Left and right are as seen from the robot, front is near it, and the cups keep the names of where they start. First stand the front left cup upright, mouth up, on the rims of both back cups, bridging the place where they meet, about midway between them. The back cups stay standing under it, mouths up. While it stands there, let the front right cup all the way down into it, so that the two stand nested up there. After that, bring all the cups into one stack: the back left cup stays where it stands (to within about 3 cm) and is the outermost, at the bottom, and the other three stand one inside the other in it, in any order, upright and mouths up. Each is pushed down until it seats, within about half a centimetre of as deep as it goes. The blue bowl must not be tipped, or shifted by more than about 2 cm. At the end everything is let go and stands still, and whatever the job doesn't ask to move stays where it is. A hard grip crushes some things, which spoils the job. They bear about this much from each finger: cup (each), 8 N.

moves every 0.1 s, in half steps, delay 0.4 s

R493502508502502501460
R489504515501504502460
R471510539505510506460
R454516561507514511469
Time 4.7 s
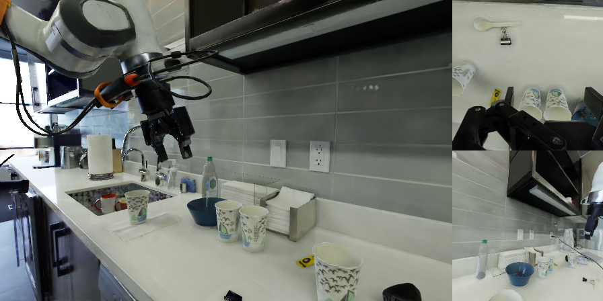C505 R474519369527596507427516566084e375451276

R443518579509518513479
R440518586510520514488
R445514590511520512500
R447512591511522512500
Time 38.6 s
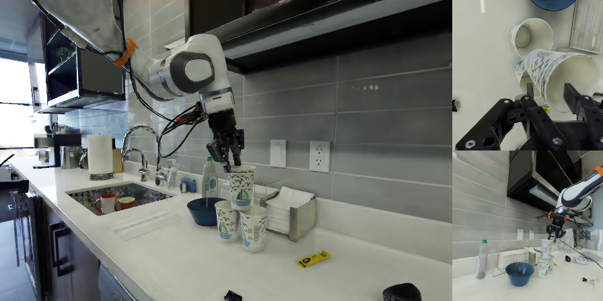C505 R507527408521595522564470571041e407443313

R497484491
R497488491
R497488491
R498488493
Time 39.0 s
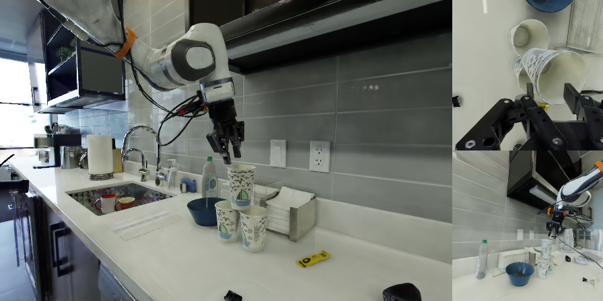C505 R507521408520596521564471571041e406442313

R499492496
R499496498
hold
hold
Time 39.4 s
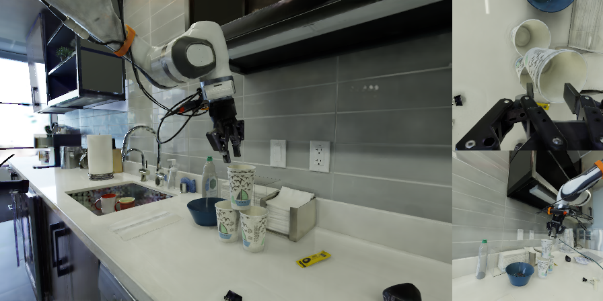C505 R507520407519596520565472571041e406442312

hold
R499512502
R499524502
R501550504
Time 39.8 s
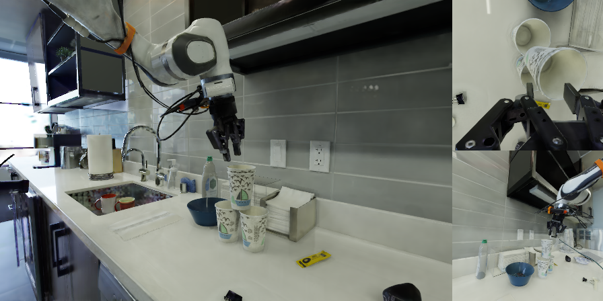C505 R507519406519596519565473571041e406442312

R502576507
R505582510502498499478
R507576512502498499478
R507560512503498497473
R509546513504498495482
R507530512502498494492
R503520509
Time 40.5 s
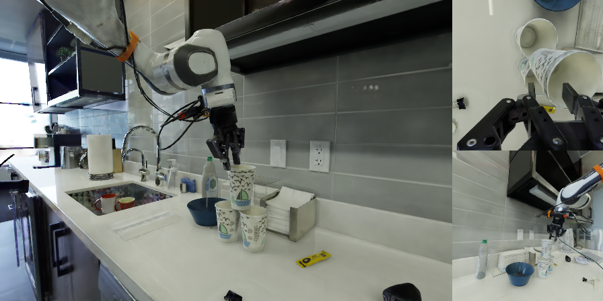C505 R506527406517597519566475571032e408443313

R504514507
R504512507
R504512507505500491500
R503512505508500488500
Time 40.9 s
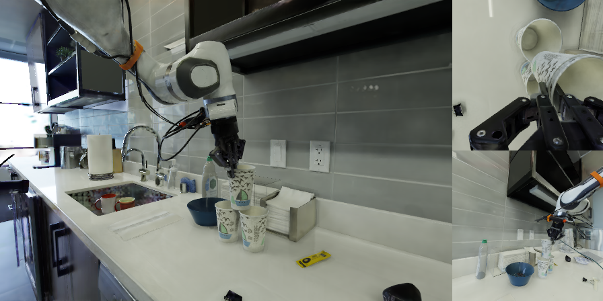C505 R507532407516597520566475571010e411443314

R499512502510500486500
R495508496512500487500
R492500491512500487500
R489498488514500488500
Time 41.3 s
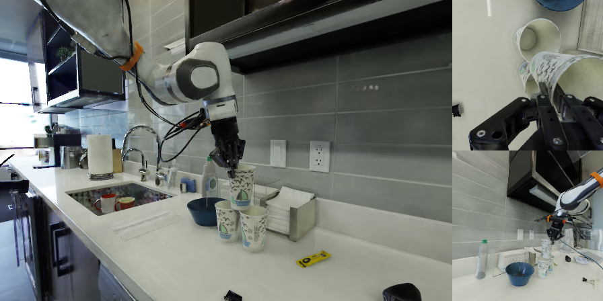C505 R508533408518596521565473571010e410443314

R487494488514500488500
R487492488514498488500
R490488486514496488500
R491486487514496490500
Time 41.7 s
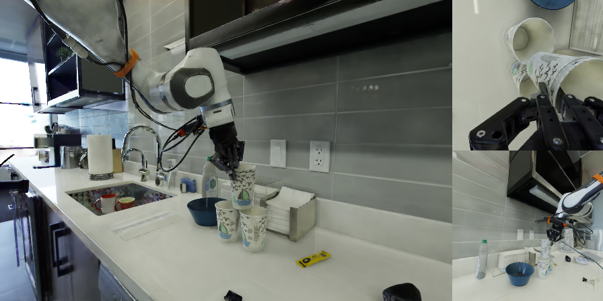C505 R508534409524594526564465569010e409443313

R493476488511498491500
R495466488509498492500
R489458495502498499500
R485452500497496503500
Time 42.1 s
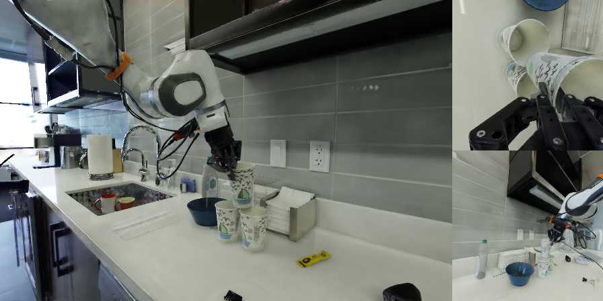C505 R507534409530590531562457566010e405442312

R477460506493496508500
R474464515490496512500
R473474521490498512500
R474482523488500511500
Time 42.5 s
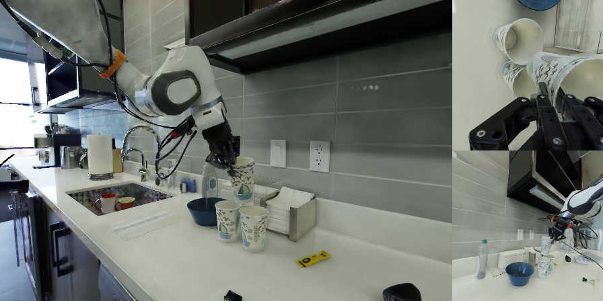C505 R507530408532588534561453565010e401442311

R482488519491500510500
R486494519491500508500
R492496519493500508500
R492498519493500508500
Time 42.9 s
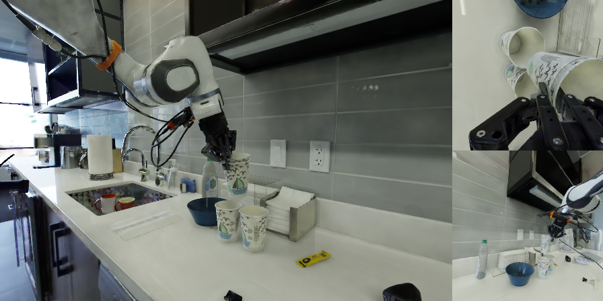C505 R503526410528591531561458567010e400442310

R493498517493500508500
R492496519491500508500
R492496519491500510500
R495496517493500508500
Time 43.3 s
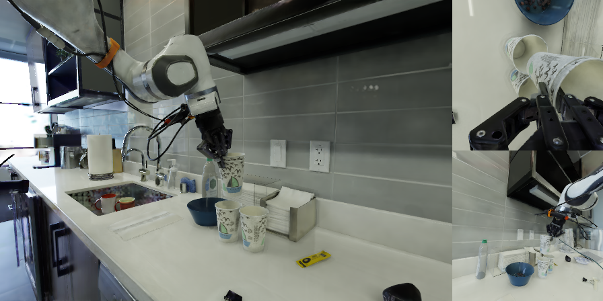C505 R500526412526593527563462568010e400442311

R498496512496498507500
R503496509496498505500
R503496505
R503496505
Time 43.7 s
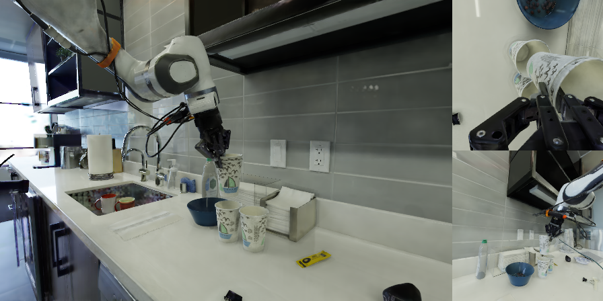C505 R498526413523594524564466569010e402442312

R503496505
R503496505
R503498505
hold
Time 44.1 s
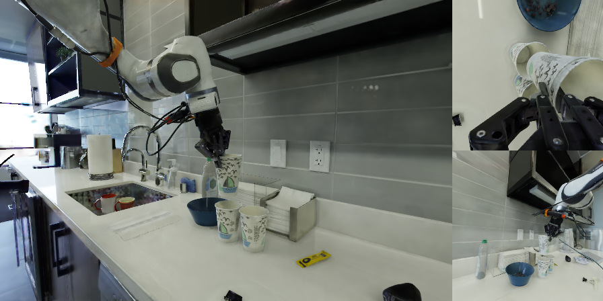C505 R498526414522595523564468570010e403442312

hold
hold
hold
R501498496
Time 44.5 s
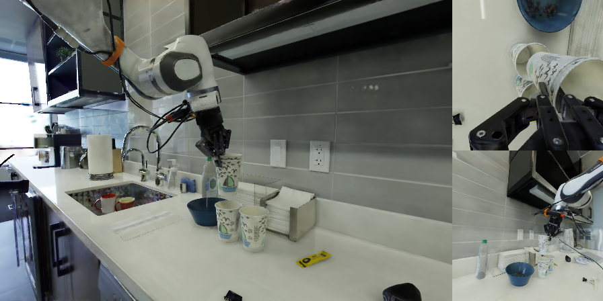C505 R498525415521595523564469570010e404442313

R501498496
R501498496
hold
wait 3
R501510498
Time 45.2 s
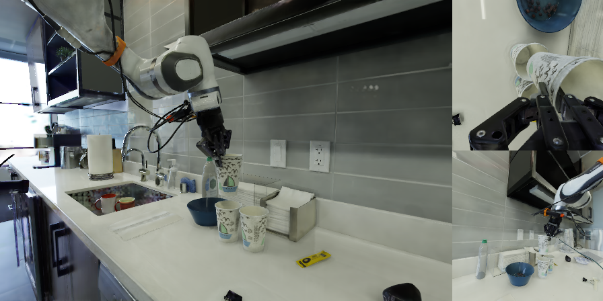C505 R498525415520595523564469570010e405442313

R501520498501500498500
R501546498
R500570500
R502590501
R503600503
R503600503
R503600503505502497500
R501588502505502497500
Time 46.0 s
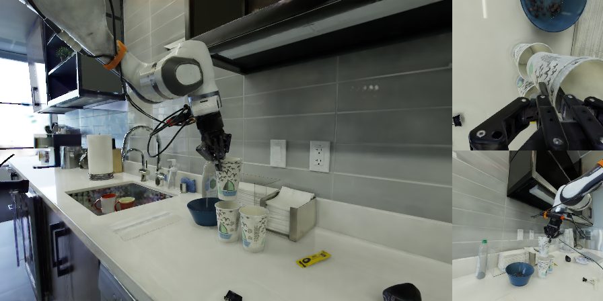C505 R498530414520595522564470571010e406443314

R501580502
R499564502
R499554504
R499546504
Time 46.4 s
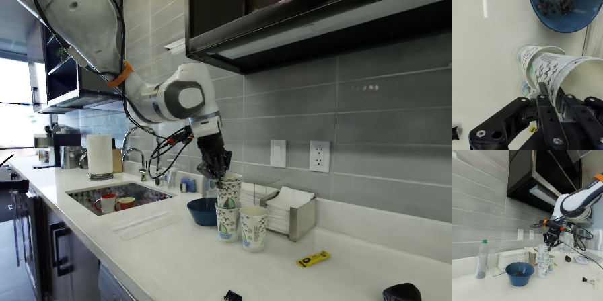C505 R498543414520596522564470571010e411443315

R499542502
R499530502
R499522502
R498514501505500497530
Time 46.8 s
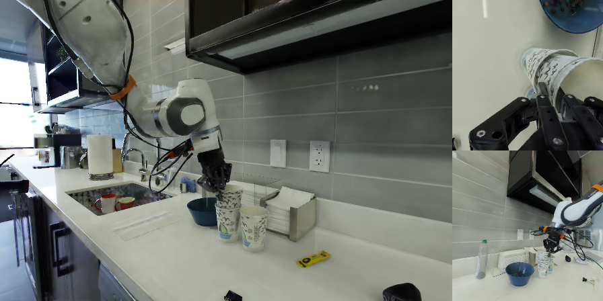C505 R498552414520595522564470571010e415444317

R498510501505500497530
R498510501503500497527
R496510499503500497518
R495498496502502499509
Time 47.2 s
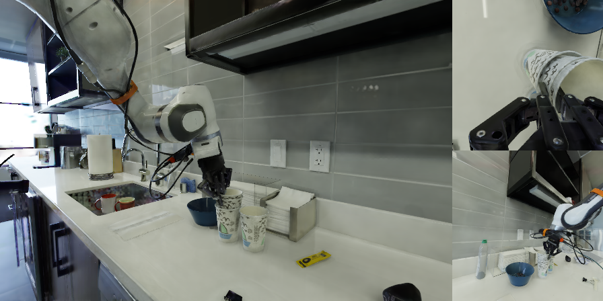C505 R499555415520595522564470571012e417445318

R493486496
R493452489
R490424484
R511428464500506500500
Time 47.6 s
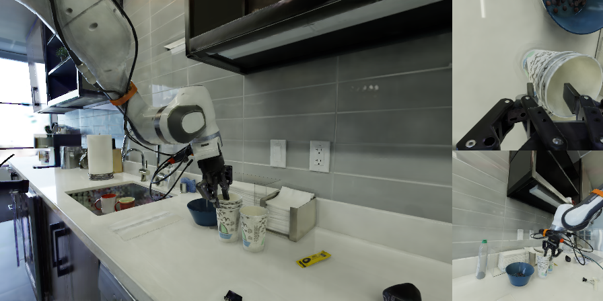C505 R499556415521595523564469571041e416444318

R531444447498510501500
R540466443497512503500
R544486446498510506500
R537494455498508506500
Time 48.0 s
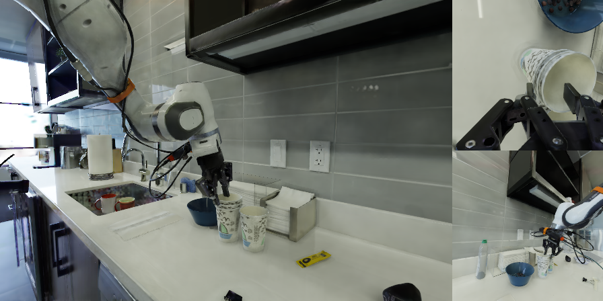C505 R499552414522594524565467569041e414444317

R529496465498506506500
R523498473498506506500
R519498479498504506500
R516498482498502506500
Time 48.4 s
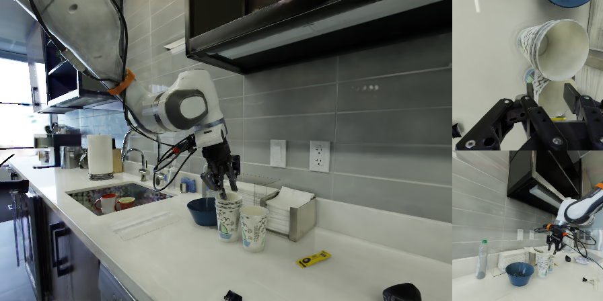C505 R505547407525594522569467565041e411443315

R510498488498502506500
R509498490498500506500
R511498491498500506500
R514498488498502506500
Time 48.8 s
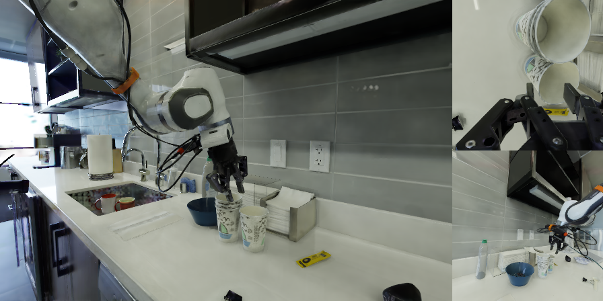C505 R510547402526594520571467562041e412443314

R516498488498502506500
R513498491498500506500
R507496496498500506500
R504496499498498506500
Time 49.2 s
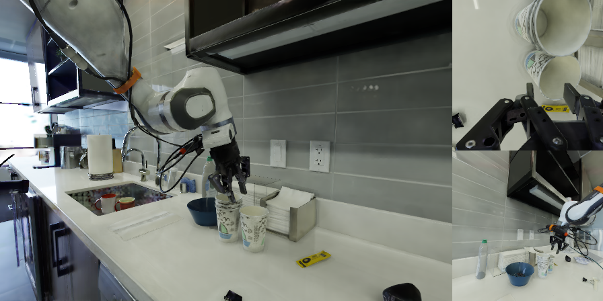C505 R511547401526594520572467561041e412443314

R504496501498498506500
R503496503498498506500
R503496503498498506500
R503494503
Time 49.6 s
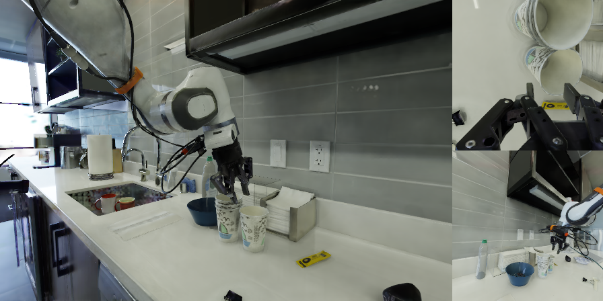C505 R512547399526594520573467560041e412443314

R503496505
R498498506
R496500505
R494502505
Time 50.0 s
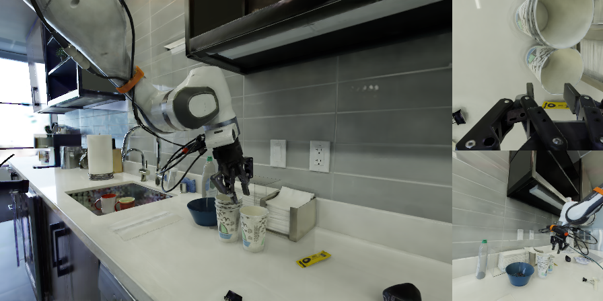C505 R513547399525595519574469560041e413443314

R495500503
hold
hold
hold
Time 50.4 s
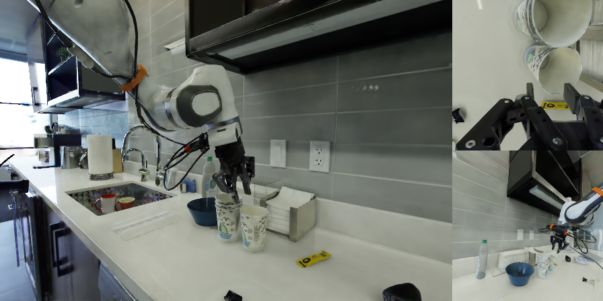C505 R513547399524595519574470561041e414443314

hold
R501508498
R502516501
R505540504
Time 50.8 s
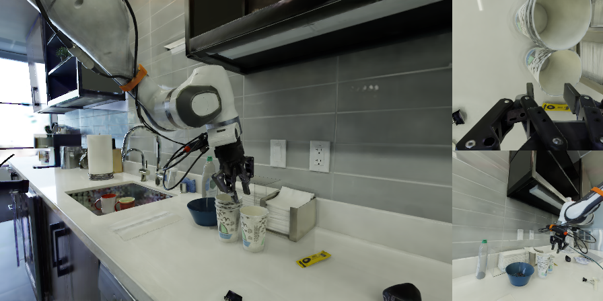C505 R513547400523595519574470561041e414443314

R511562505
R514578508
R518584510
R517574507502502494476
R512558508502502494476
R510542507502504494470
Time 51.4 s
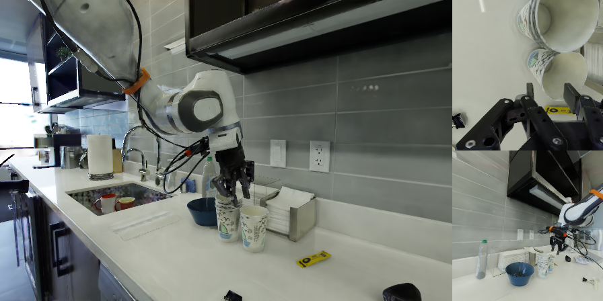C505 R513551400522596519574471561041e417444315

R506530506502504494480
R505518504502504494489
R503508503502504494500
R503504503502502494500
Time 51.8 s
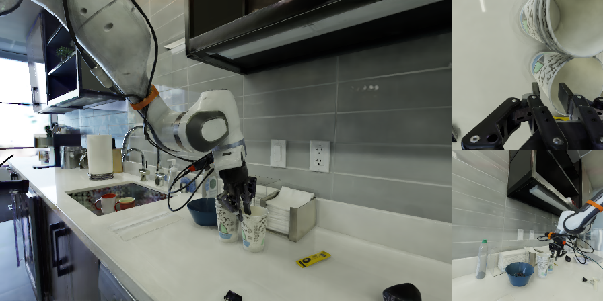C505 R515562401521596519573472562018e424446317

R503502503502502494500
R503502503505502489500
R502502501508502486500
R497504497509502484500
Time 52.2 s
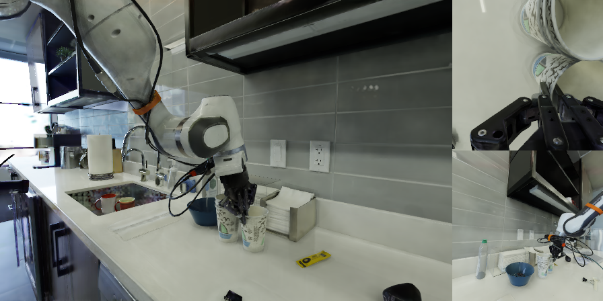C505 R515564401521596519574472561007e426447318

R492504493509502484500
R488502490509504484500
R487502488511504485500
R486500485511502485500
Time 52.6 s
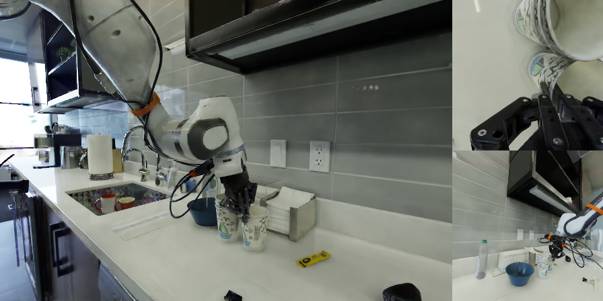C505 R516564402524595522573468561007e426447318

R486496485511502485500
R486492483511502485500
R488488484511502485500
R493476483508502488500
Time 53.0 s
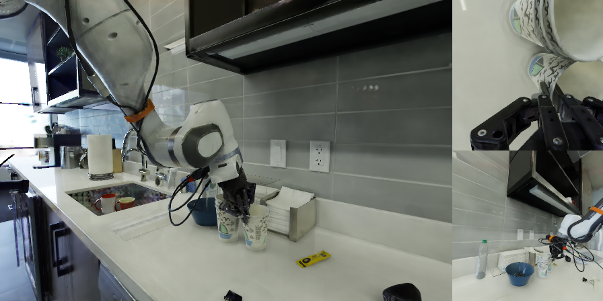C505 R517564403531591527570459558007e425446317

R496466480507502492500
R496446478502500494500
R495430475499498498500
R489416474496494501500
